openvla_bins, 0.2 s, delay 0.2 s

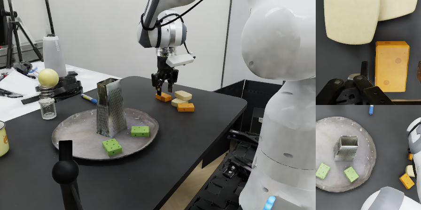R 31 -58 1117, -1 92 40, -75 26 -61, 62. Camera 427, 1 -92 -40

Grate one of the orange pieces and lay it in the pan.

128 134 131 128 128 128 180
